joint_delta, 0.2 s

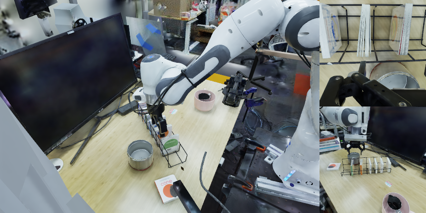R joints 13 19 7 -115 0 131 -39, 545 199 143, -9 0 -100, -83 55 8, 84. Camera 189 731 798, 42 -65 -63, -84 -55 0

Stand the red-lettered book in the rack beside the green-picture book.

R520471521465520478545499
